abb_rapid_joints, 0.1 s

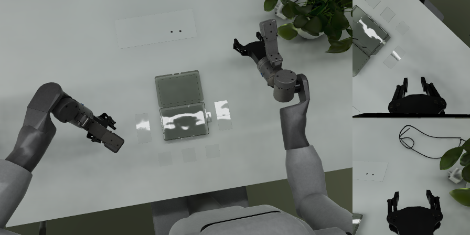R joints 8 7 -2 -86 4 40 8, 574 -217 114, 81 13 -58, 14 -99 -2, 72. L joints -83 64 106 -93 -9 -20 -73, 332 276 143, -24 -24 -94, -71 70 0, 35. Camera 220 83 1131, 13 -2 -99, -16 -99 0
T_ROB_R: MoveAbsJ [7.8,7.2,-1.9,-85.9,4.2,39.8,7.9], vmax, fine, tool0;
T_ROB_R: g_MoveTo 72.4;
T_ROB_L: MoveAbsJ [-82.5,64.4,106.2,-93.3,-8.8,-19.8,-72.8], vmax, fine, tool0;
T_ROB_L: g_MoveTo 35.3;

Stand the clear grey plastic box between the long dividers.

Stop;
